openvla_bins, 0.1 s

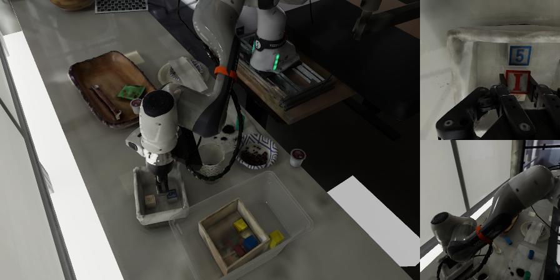R -147 143 936, -10 66 75, 25 75 -62, 30. Camera 871, 0 -65 -76

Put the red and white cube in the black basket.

127 130 131 129 129 128 1
